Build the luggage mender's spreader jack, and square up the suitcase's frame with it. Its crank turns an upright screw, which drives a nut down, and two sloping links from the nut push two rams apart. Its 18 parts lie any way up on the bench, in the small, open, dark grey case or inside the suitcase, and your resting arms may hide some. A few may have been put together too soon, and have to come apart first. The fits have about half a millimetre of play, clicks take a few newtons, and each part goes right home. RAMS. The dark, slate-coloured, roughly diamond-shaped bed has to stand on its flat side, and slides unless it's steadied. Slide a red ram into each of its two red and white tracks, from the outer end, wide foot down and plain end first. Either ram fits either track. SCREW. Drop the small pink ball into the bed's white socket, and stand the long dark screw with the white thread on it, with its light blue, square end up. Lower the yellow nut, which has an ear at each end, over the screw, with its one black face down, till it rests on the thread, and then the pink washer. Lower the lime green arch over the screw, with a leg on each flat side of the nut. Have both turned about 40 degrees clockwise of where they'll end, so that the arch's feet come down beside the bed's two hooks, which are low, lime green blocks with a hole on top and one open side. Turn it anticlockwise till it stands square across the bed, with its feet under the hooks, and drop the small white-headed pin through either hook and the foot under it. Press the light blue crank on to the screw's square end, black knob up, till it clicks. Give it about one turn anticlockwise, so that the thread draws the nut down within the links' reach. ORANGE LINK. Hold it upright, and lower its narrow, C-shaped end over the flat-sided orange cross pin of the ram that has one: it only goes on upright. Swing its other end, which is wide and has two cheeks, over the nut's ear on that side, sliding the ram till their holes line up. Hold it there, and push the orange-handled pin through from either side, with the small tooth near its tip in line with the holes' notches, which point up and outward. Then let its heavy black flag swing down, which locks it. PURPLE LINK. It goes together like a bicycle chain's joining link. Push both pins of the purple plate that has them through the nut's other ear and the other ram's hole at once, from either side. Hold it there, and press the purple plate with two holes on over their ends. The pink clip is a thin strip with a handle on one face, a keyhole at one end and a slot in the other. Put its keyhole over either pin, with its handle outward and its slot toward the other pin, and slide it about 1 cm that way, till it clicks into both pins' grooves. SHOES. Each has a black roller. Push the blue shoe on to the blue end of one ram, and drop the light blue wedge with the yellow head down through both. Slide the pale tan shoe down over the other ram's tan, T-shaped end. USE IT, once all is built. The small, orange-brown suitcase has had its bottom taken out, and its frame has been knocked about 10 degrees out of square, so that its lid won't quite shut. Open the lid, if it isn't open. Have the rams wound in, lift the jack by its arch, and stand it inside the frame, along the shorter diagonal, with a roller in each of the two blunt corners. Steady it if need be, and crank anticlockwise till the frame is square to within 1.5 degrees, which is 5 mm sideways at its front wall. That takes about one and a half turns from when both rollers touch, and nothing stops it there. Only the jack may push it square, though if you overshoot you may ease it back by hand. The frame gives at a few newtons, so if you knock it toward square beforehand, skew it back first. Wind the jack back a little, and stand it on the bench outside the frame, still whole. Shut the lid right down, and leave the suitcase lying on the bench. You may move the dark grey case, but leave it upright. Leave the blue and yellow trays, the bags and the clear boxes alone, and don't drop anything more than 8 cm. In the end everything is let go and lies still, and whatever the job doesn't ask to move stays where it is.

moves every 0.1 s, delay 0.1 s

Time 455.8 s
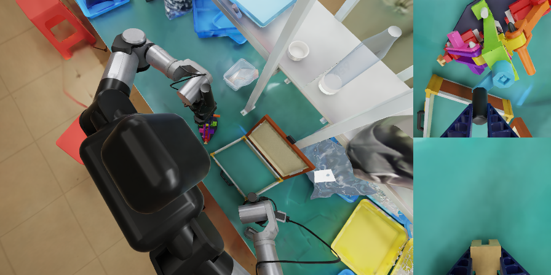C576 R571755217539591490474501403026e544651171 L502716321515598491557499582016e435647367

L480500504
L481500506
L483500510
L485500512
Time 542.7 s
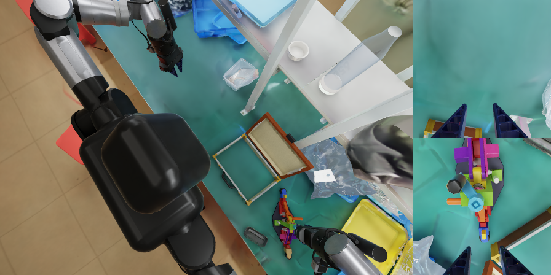C576 R593703211506600503400505506031e543607167 L467700375515598491557499582029e399605359

R496492513502500498500
R497492513502500498500
R497492513502499498500
R497492513502499497500
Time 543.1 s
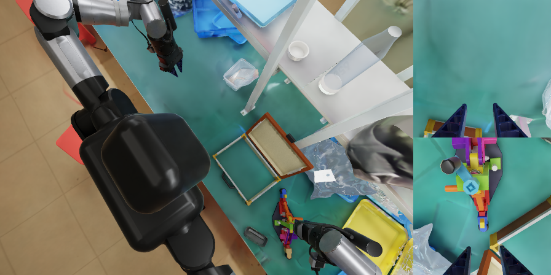C576 R591700216508600506400508505031e542606166 L467700375515598491557499582029e399605359

R497492513502500497500
R497492514
R497491514502500498500
R496491514502500497500
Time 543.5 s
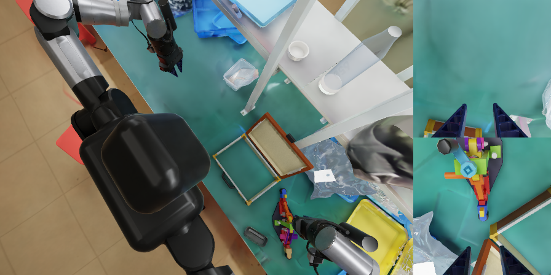C576 R590697221511599508401510506031e541606166 L467700375515598491557499582029e399605359

R496492513502500497500
R497492513
R497492513501500498500
R497493514502499497500
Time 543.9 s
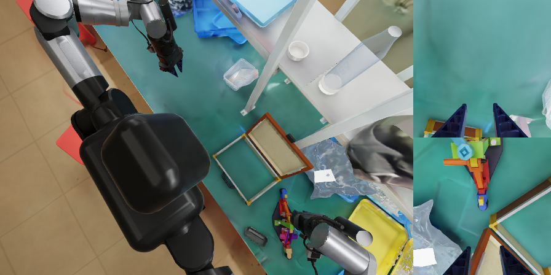C576 R589694225514599509401513507031e540605166 L467700375515598491557499582029e399605359

R496493515502499497500
R497493514502500497500
R496492514502500498500
R496493514502500498500
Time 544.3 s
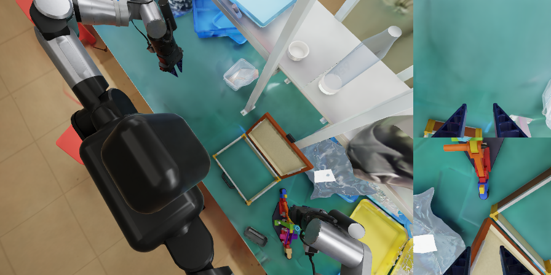C576 R587692231517598512402516507031e540605166 L467700375515598491557499582029e399605359

R497492515502499497500
R496494514
R497495514502500498479
R497496515502500497479
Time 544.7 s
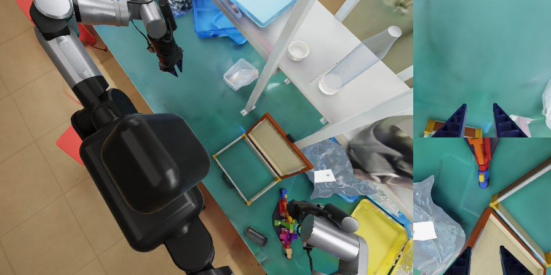C576 R586689236520597514402519508022e541604167 L467700375515598491557499582029e399605359

R496496516502499497488
R496496517502499498500
R497496517502500498500
R497496517502499497500
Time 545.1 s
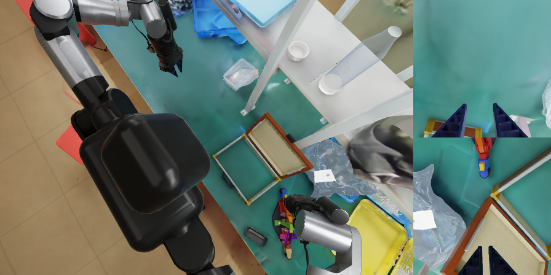C576 R585688241523596516403522508009e542605168 L467700375515598491557499582029e399605359

R496496517502499497500
R497497514
R497498514502499498500
R498498515502500497500
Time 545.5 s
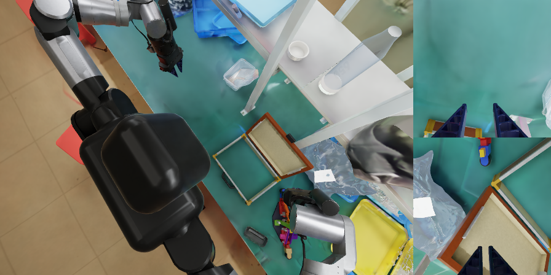C576 R585687247526595518404525509009e544605170 L467700375515598491557499582029e399605359

R496498517502500497500
R496498517502499498500
R496498517502499498500
R497498517502500497500
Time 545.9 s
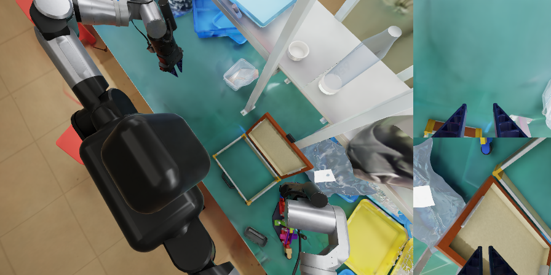C576 R584687253530593520405528509009e546605172 L467700375515598491557499582029e399605359

R497498517502499497500
R497498515
R497498515502500498500
R497498516503500497500
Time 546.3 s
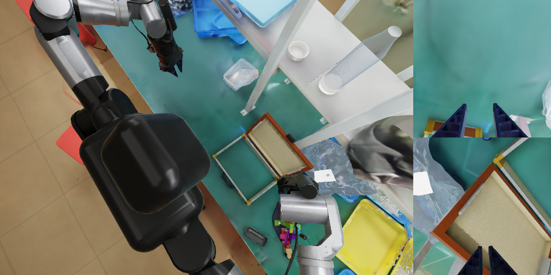C576 R583686259533592522406531510009e549606175 L467700375515598491557499582029e399605359

R496498516502499498500
R496498517502499498500
R498498516502500497500
R496498515502500498500
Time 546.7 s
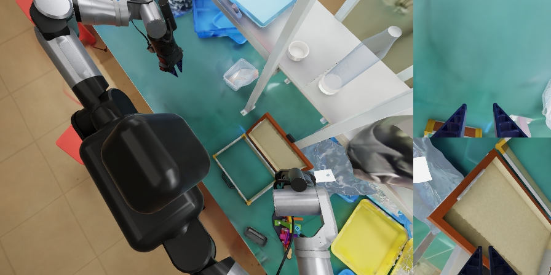C576 R582686265536590525407534511009e551607179 L467700375515598491557499582029e399605359

R496498516502499498500
R497498515502499498500
R497498515502500498500
R497498515502500497500
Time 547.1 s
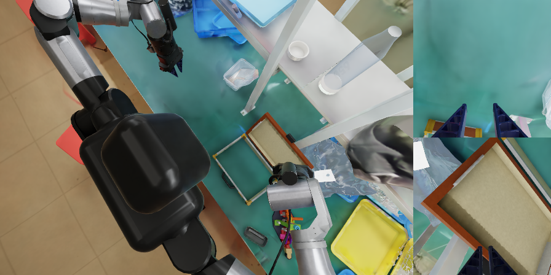C576 R581685270538588527408536512009e553607183 L467700375515598491557499582029e399605359

R496498516502499497500
R496498516
R496498516502500498500
R498497516502500497500
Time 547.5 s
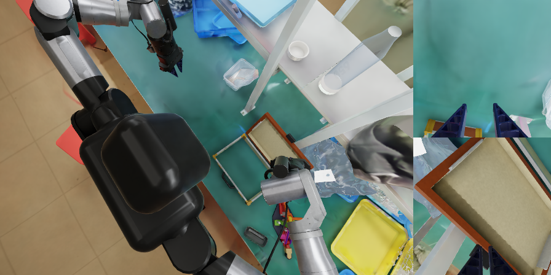C576 R580685276541586529409539513009e555608187 L467700375515598491557499582029e399605359

R496498516502499498500
R497498515502500498500
R498498514502500497500
R497498515502500497500
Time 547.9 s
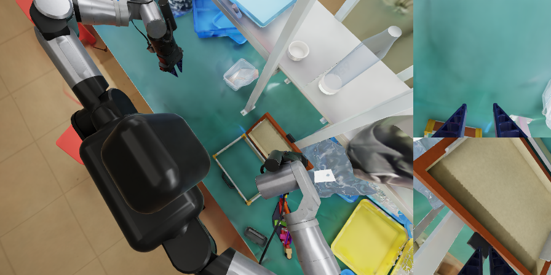C576 R580684282544584531410542514009e557609192 L467700375515598491557499582029e399605359

R496499516
R496499516502499498500
R498497516502500497500
R497498515502500498500
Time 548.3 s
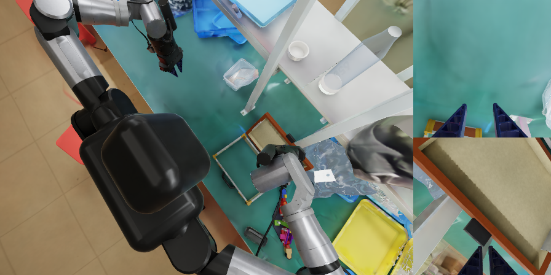C576 R578684288547582533412545515009e559610198 L467700375515598491557499582029e399605359

R497498516502500498500
R498498514502500498500
R498500514502500498500
R499500514
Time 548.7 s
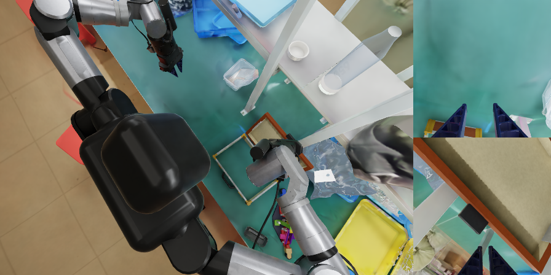C576 R578683294550579535413547516009e560612203 L467700375515598491557499582029e399605359

R499502515501500498500
R500501515502500498500
R499502514502500498500
R500502514
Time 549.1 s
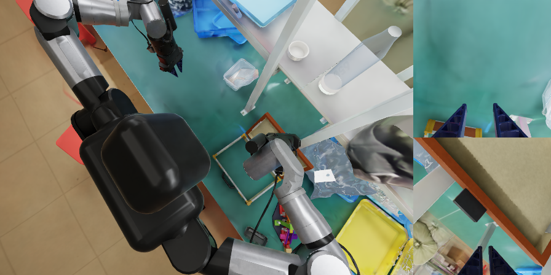C576 R578683300552577537415549517009e561613208 L467700375515598491557499582029e399605359

R499502511501500499500
R503504509
R505507508
R506509508
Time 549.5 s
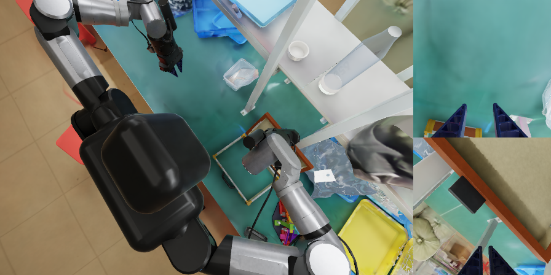C576 R579685304553576537415550518009e562615212 L467700375515598491557499582029e399605359

R506508508
R505508508
R504507507
R503505505
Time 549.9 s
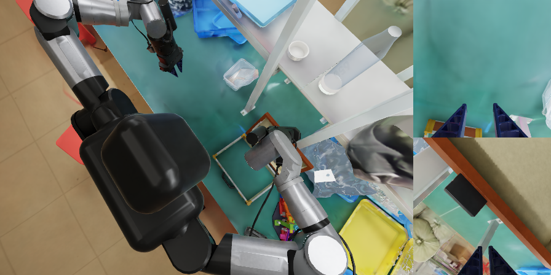C576 R581687307553576537415550518009e562617215 L467700375515598491557499582029e399605359

R503505504
R503505505
R502505504
R502505504
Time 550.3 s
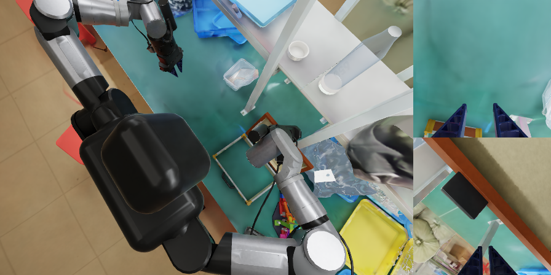C576 R583689309553576537415550518009e562618216 L467700375515598491557499582029e399605359

R502505504e501508503
R502504503
R502502504
R501502504
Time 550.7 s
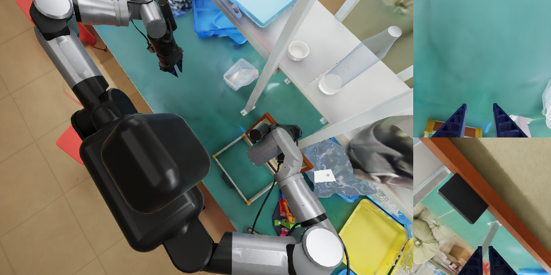C576 R584691309553576537415550518009e562620217 L467700375515598491557499582029e399605359

R501502504
R501502503
R501503503
R501503504
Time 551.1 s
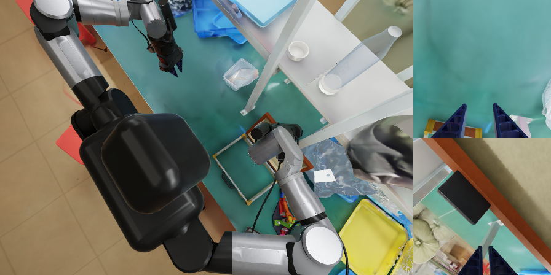C576 R585691311553576537415550518009e562621217 L467700375515598491557499582029e399605359

R501504503
R501503503
R501504503
R501503503
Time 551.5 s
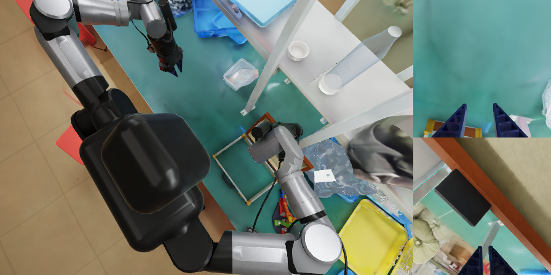C576 R585692312553576537415550518009e562621218 L467700375515598491557499582029e399605359

R501503502
R500502501
R499502501
R498501501
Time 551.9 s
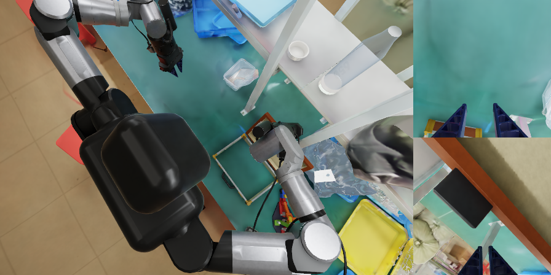C576 R586693312553576537415550518009e562622219 L467700375515598491557499582029e399605359

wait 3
R501506502
R503512503
R505515502
R505514502
R505514502
